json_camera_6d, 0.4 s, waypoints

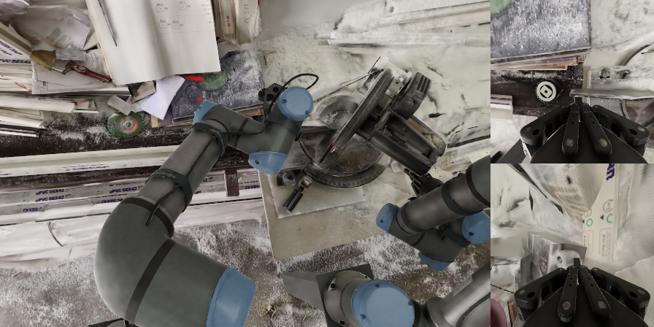R 531 25 1119, -14 -44 89, 25 85 46, 0. L 63 -84 1043, -16 15 98, 98 -10 17, 1. Camera 1023, 5 -27 -96
{"right": {"position": [0.531, 0.025, 1.119], "rotation": [0.959, -0.282, 0.011, 0.245, 0.852, 0.463], "gripper": 0.000}, "left": {"position": [0.063, -0.084, 1.043], "rotation": [-0.127, -0.983, 0.130, 0.979, -0.103, 0.175], "gripper": 0.001}}

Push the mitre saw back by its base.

{"right": {"position": [0.528, 0.021, 1.118], "rotation": [0.959, -0.285, 0.011, 0.247, 0.849, 0.468], "gripper": 0.000}, "left": {"position": [0.060, -0.090, 1.046], "rotation": [-0.128, -0.983, 0.128, 0.979, -0.104, 0.178], "gripper": 0.000}}
